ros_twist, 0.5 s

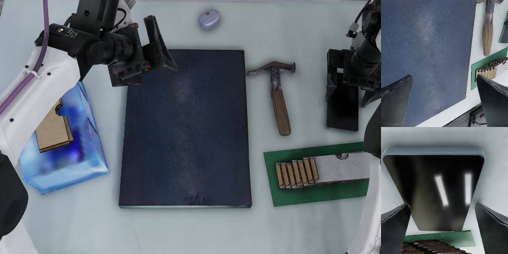R 450 -376 13, -2 1 -100, -16 -99 -1, 84. L 420 84 175, 42 -51 -75, 2 -82 57, 84. Camera -4 2 880, 39 1 -92, 2 -100 0

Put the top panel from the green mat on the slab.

right_twist: {linear: {x: -0.016, y: 0.004, z: 0.095}, angular: {x: 0.02, y: -0.04, z: 0.16}}
right_gripper: {position: 0.085}
left_twist: {linear: {x: 0.000, y: 0.000, z: 0.000}, angular: {x: 0.00, y: 0.00, z: 0.00}}
left_gripper: {position: 0.084}
